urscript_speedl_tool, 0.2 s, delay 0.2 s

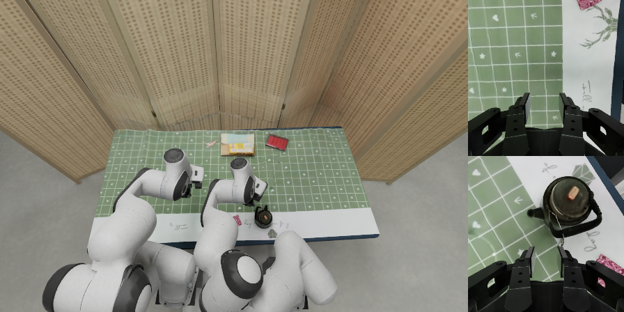R 104 1158 401, 25 96 -14, -50 0 -87, 28. L -206 1051 416, 0 100 0, -2 0 -100, 36. Camera 1261, 0 87 49, 100 0 0

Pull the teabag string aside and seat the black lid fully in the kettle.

speedl(in_tool([0.055, -0.012, -0.017, 0.06, -0.40, -0.57]), a=5) # right
rq_move(255) # right
speedl(in_tool([0.000, 0.000, 0.000, 0.00, 0.00, 0.00]), a=5) # left
rq_move(147) # left
